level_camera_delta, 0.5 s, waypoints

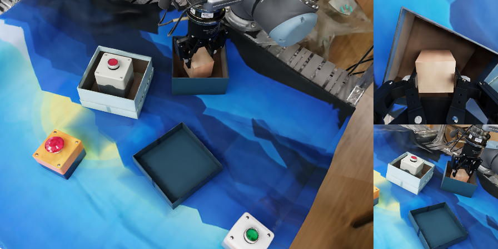R 69 681 594, 0 100 0, -90 0 -43, 60. Camera 743, 5 86 50, 100 -5 0

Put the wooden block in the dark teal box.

R500509501500500499512
